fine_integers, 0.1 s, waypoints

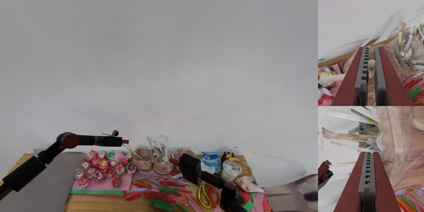R 566 -62 109, 60 76 -24, -16 -19 -97, 0. L 628 181 190, 44 -68 -59, -47 -73 49, 4. Base. Camera 103 -1 829, 79 0 -61, -1 -100 -1
56606,-6194,10852,-17394,6123,-4725,0,62829,18091,18993,23003,-3955,7963,440,0,0,0

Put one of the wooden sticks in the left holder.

56296,-6182,10511,-17564,6243,-4716,0,62843,18141,18971,23006,-3926,7933,1892,-37,25,-6
